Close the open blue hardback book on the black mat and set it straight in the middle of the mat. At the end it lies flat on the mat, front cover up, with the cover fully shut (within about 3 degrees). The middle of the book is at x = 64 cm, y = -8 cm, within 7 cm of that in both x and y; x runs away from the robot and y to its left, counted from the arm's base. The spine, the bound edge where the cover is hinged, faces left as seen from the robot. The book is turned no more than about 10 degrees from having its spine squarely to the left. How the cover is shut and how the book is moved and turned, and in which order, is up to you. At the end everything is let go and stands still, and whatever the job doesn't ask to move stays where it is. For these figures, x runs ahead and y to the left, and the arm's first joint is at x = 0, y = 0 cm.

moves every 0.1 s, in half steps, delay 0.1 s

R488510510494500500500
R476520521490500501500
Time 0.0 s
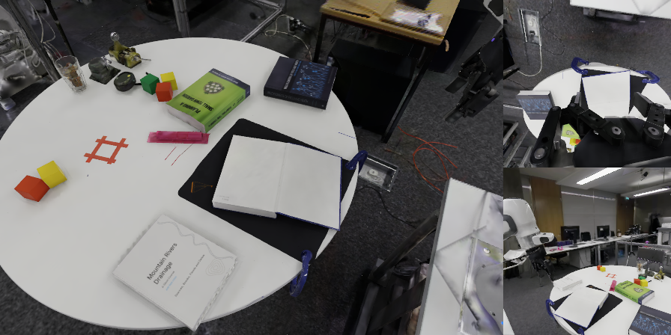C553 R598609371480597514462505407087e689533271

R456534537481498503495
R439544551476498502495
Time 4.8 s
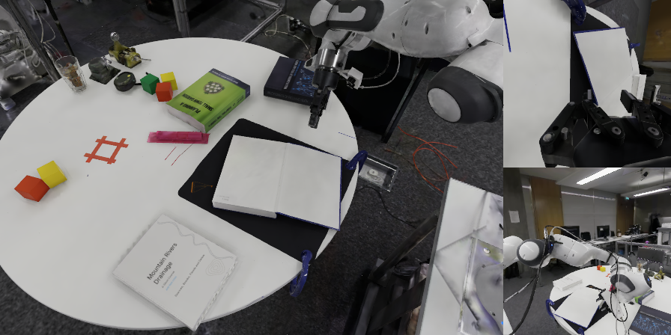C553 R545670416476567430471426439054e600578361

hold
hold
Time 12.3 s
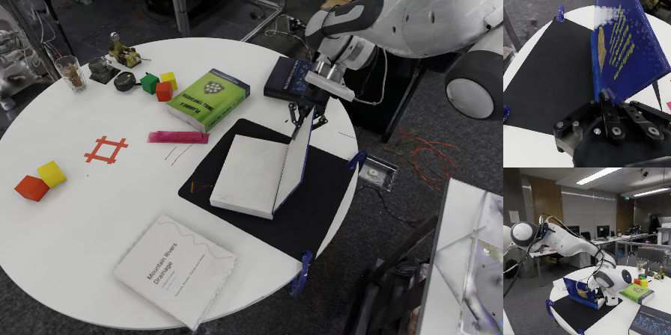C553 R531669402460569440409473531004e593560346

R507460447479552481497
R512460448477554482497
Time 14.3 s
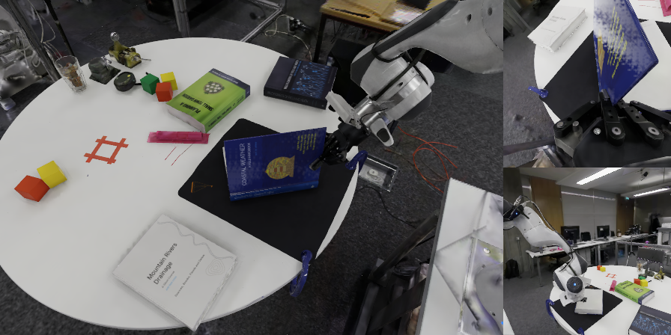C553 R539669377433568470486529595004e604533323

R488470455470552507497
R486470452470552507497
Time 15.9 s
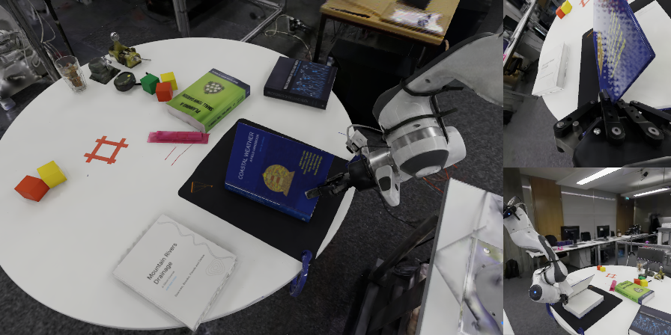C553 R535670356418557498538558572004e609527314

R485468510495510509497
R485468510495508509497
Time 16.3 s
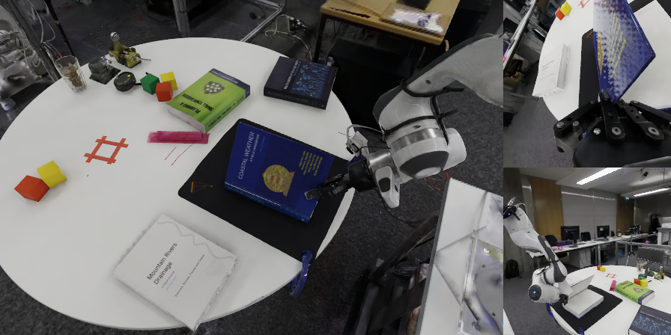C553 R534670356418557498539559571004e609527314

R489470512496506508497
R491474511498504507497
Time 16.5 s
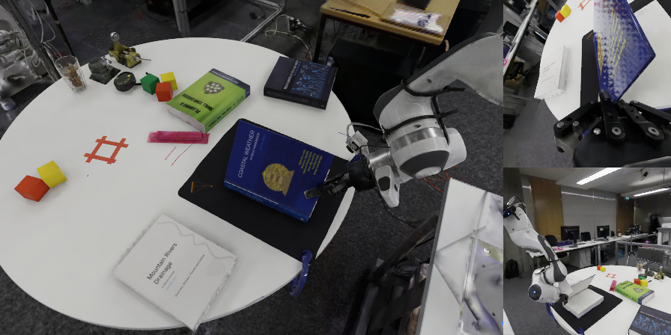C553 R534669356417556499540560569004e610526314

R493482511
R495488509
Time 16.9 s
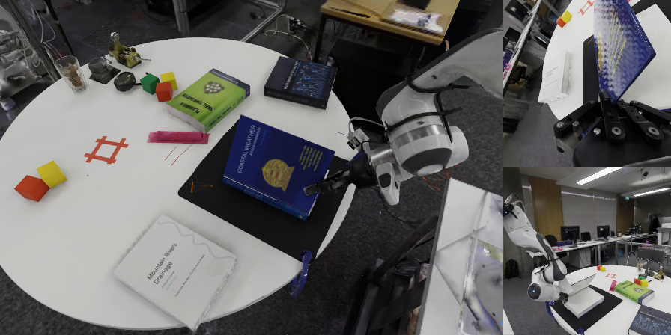C553 R533666357416554500540562567004e612525313

R497500503
R496502501
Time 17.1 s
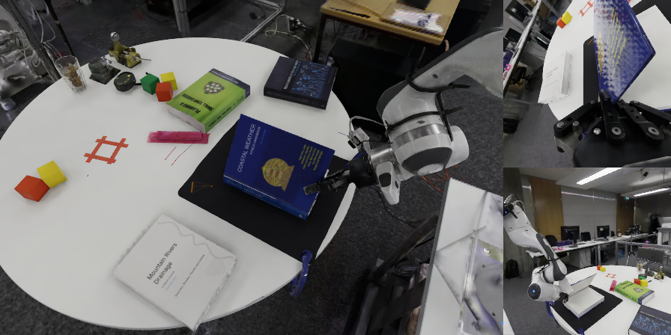C553 R533666357416554500540562567004e612525313

R496502501
R496502501
R496502501
R496502501
R497502500
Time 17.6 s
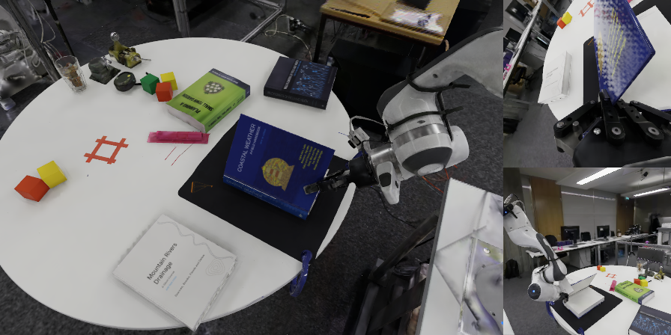C553 R533666357416554500540562568004e612525313

R497502500
R496504498
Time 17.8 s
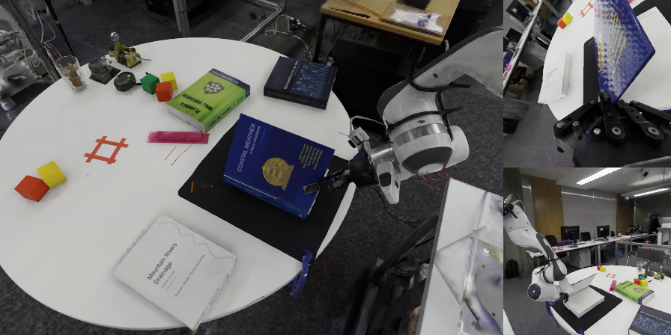C553 R533666357416554500540562568004e612525313

R496504498
R497514497500498497497
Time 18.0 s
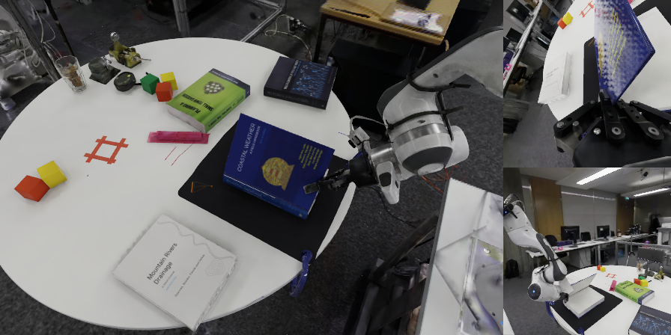C553 R533666357416554500539562568004e612525313

R499524498498498494497
R499530498496498493497
R497534497495500491497
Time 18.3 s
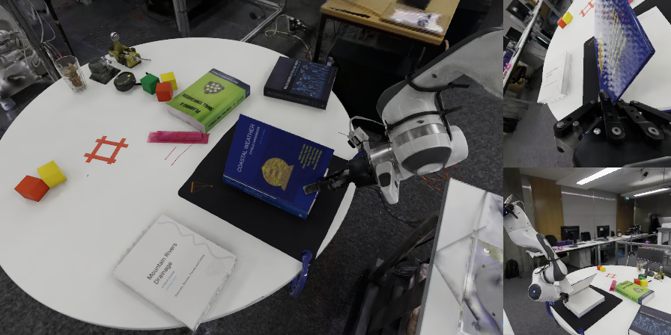C553 R533667357416554500539561569004e611526314

R497528497495500494514
R499522498495502494513
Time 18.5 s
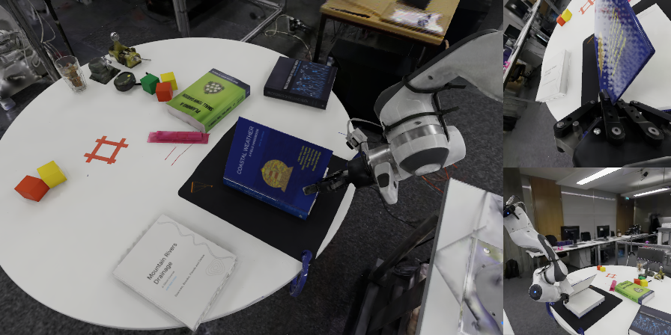C553 R533668357417555499539561569004e610526314

R501514502493502495528
R510516499494502492519
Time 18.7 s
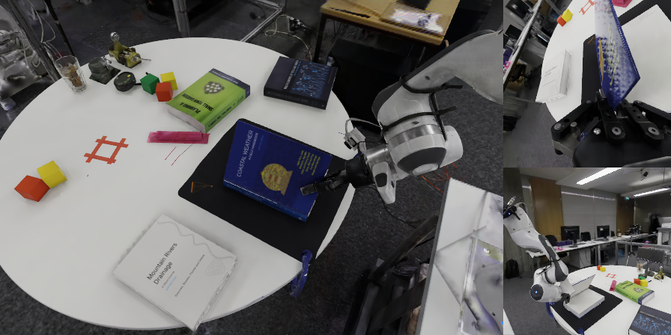C553 R532668358416554499539561569015e609527314

R529528504494502492531
R545538510495502491527
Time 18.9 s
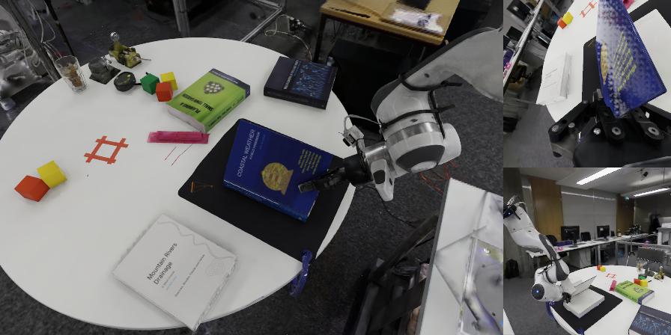C553 R531667359416554499539561569022e609527314

R560542525495502491520
R571548535494500490512
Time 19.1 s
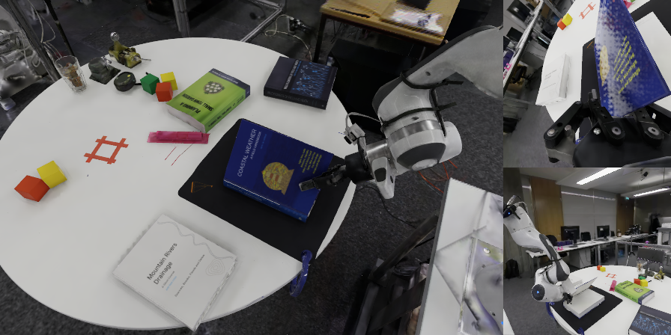C553 R532667362415553500539561569043e610527315

R578550539492500491500
R577552542492500491500
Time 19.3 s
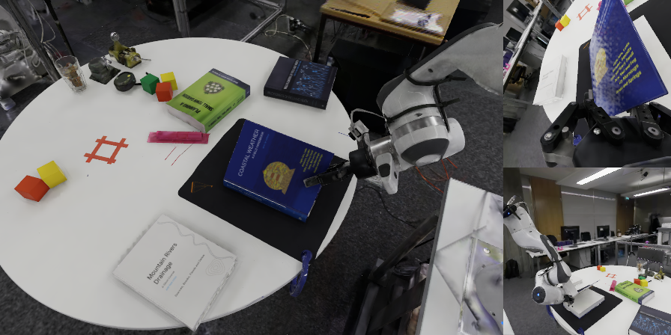C553 R536668366415553500539561569050e610527317

R573554530492500491500
R565556518492500491500
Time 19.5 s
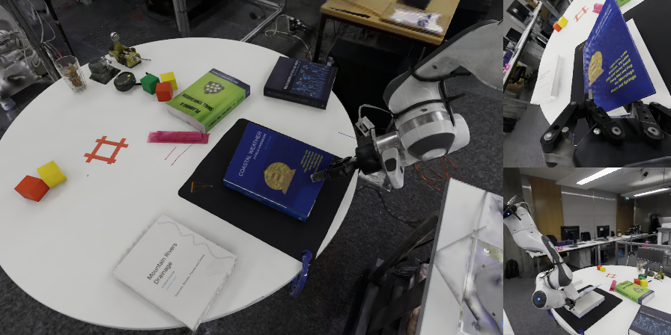C553 R541669370415553500539561569050e610528320

R558556501494500490500
R555554488494498490500
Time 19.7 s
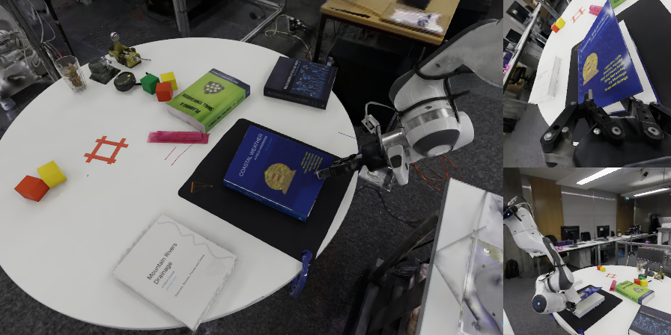C553 R545670373415553500539562568050e610529322

R556546474495498491505
R562536461495498491505
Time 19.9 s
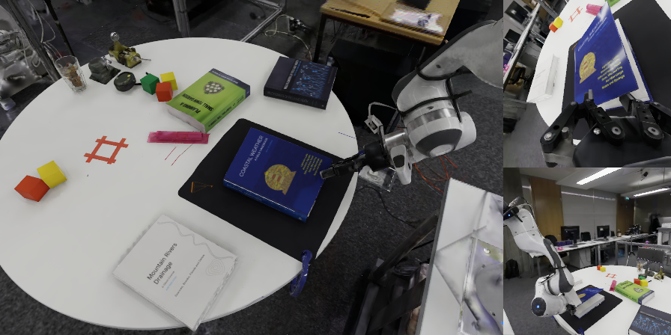C553 R548672374416554500539562568051e609530323

R568506451495498491521
R572476442496498493517
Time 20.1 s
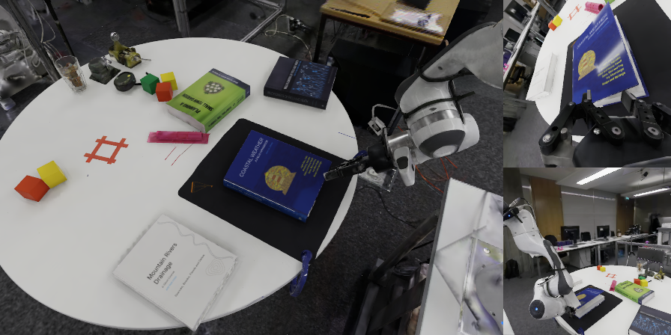C553 R551673373416554500540562568056e610530324

R565428437498500494530
R560388434498502494522
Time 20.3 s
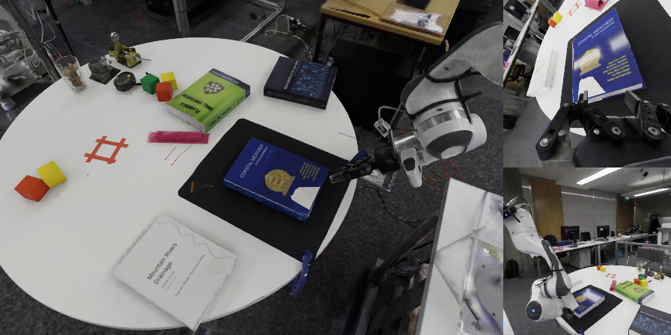C553 R554672371416555498539562568070e613528323

R549364438498502494514
R541352440496504495505
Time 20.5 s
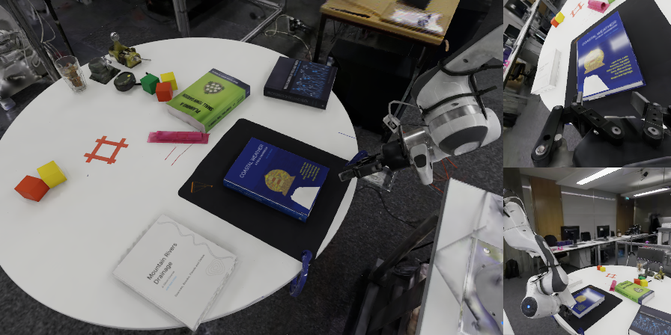C553 R557665369417555498539561569085e622523319

R532392447495504497500
R527438454495504497500
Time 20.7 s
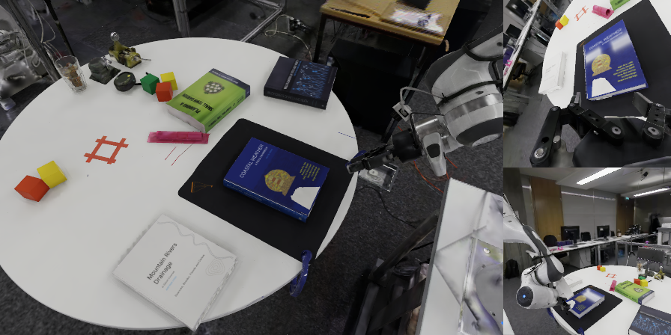C553 R559654368417555498539561569088e636519312

R525484458495502494500
R526514465495502491500
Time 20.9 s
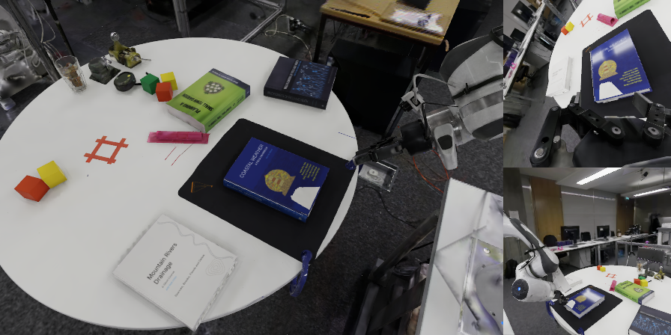C553 R559647367416553499538561569088e645517308

R524528472494502490500
R522530476494502490500
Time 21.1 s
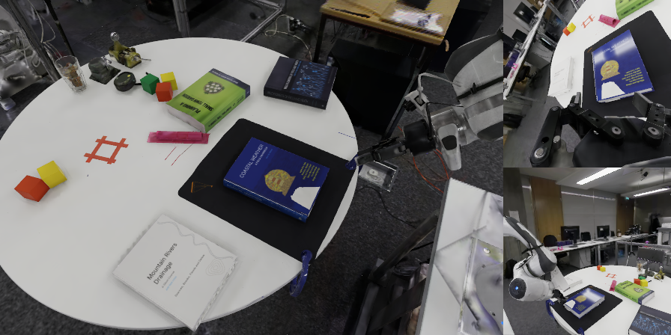C553 R560646365415553499538562569088e648517306

R516524481495502491500
R508514488496500493500
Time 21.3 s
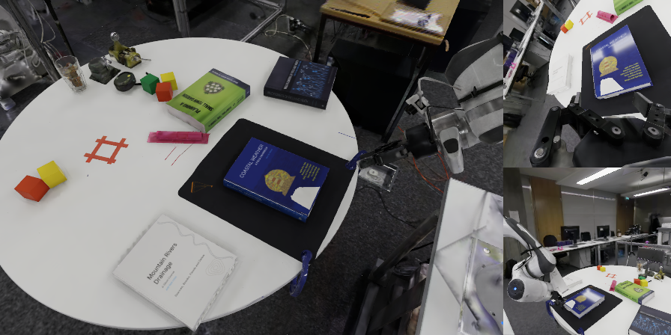C553 R561648364416555499540562568088e648517306

R500506494
R495500497
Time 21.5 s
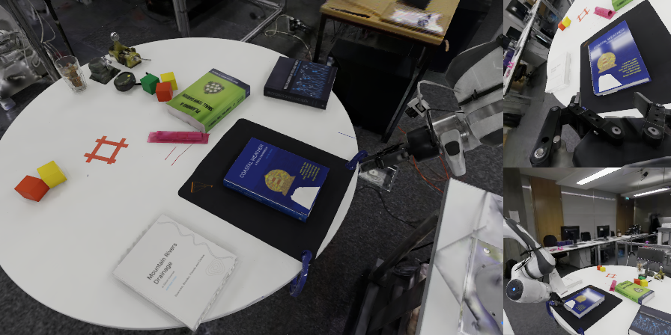C553 R562649363417556499541562567088e648517306

R494496500
R496496501
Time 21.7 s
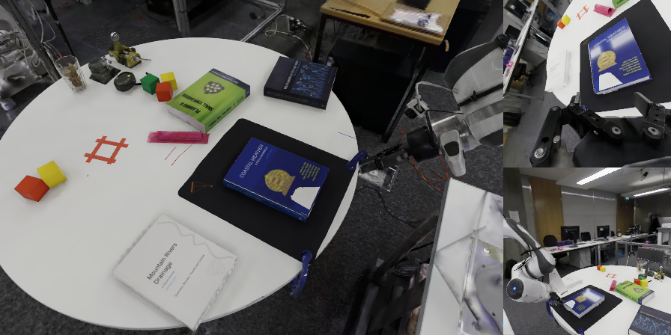C553 R562649362418557498541562567088e648517306

R497496503
R498496504
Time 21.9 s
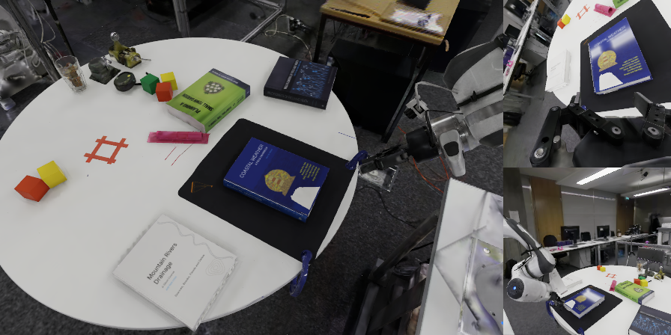C553 R562649362418557498541562567088e648517306

R498498504
hold
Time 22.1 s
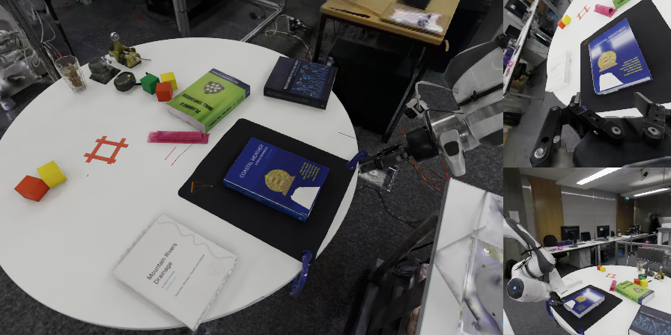C553 R562649362418557498541562567088e648517306

hold
hold
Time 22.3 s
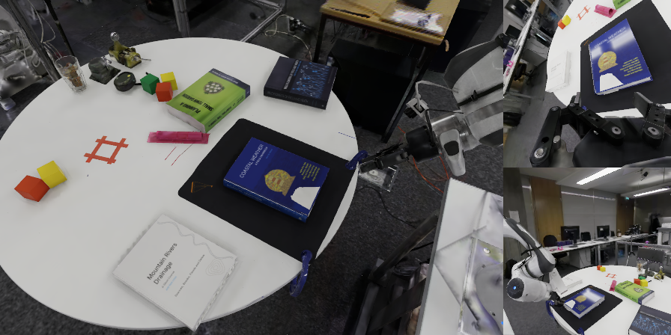C553 R562649362418557498541562567088e648517306

hold
hold
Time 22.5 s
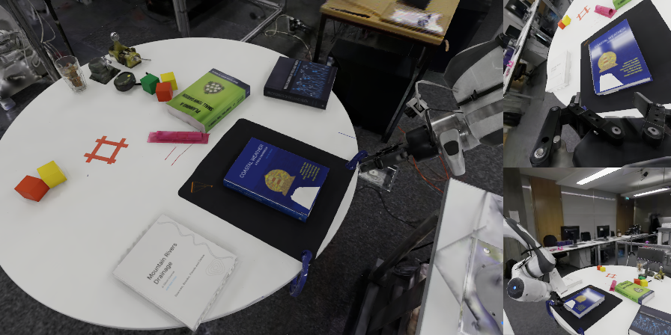C553 R562649362418557498541562567088e648517306

hold
hold
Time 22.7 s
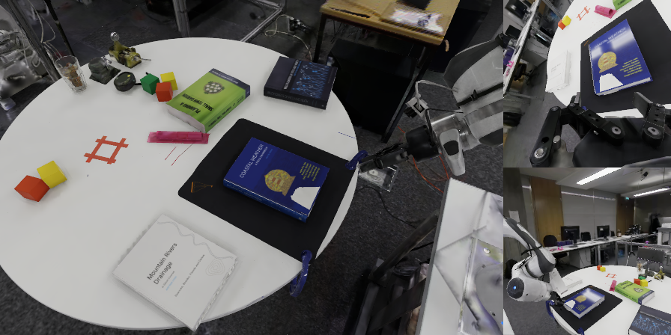C553 R562649362418557498541562567088e648517306

hold
hold
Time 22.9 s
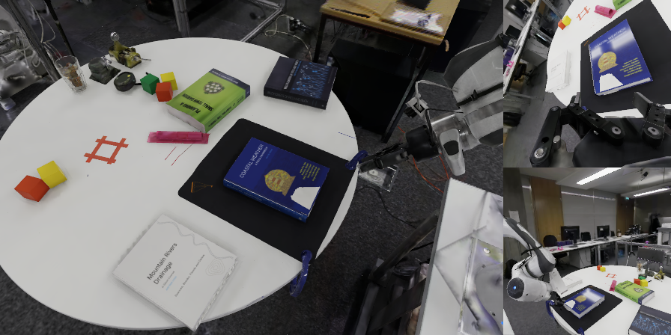C553 R562649362418557498541562567088e648517306

hold
hold
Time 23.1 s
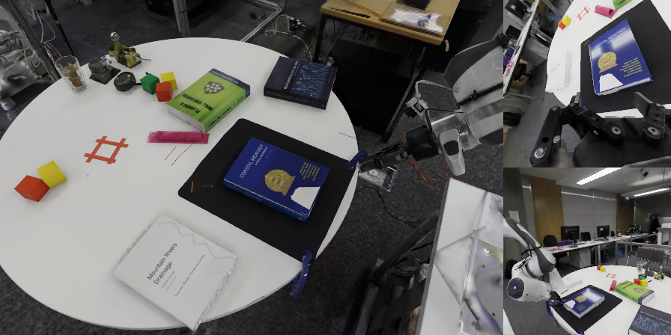C553 R562649362418557498541562567088e648517306

hold
hold
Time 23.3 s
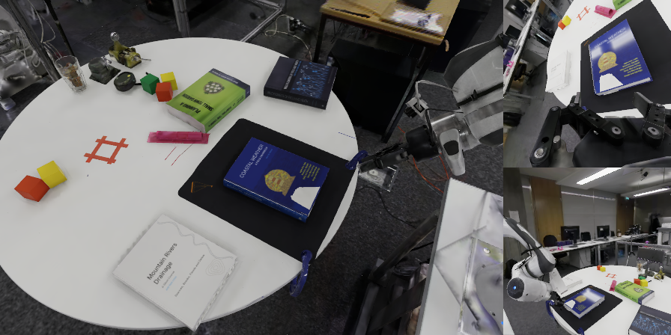C553 R562649362418557498541562567088e648517306

done
